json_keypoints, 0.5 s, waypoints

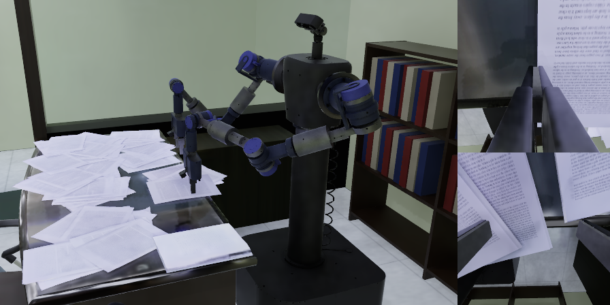R 418 -474 99, 1 0 -100, -3 -100 0, 90. L 459 -83 45, -2 -5 -100, -3 -100 5, 0. Camera 934 1678 881, -32 -88 -34, -94 34 0
{"right": {"points": [417.0, -473.9, 218.9, 419.9, -419.2, 98.9, 416.7, -528.7, 98.8]}, "left": {"points": [461.3, -77.0, 165.0, 458.5, -92.6, 45.6, 459.1, -72.6, 44.7]}}

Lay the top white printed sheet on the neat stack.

{"right": {"points": [414.9, -473.3, 217.9, 417.8, -418.5, 97.9, 414.5, -528.0, 97.9]}, "left": {"points": [458.1, -86.8, 163.6, 456.9, -110.5, 44.4, 457.9, -71.5, 43.0]}}
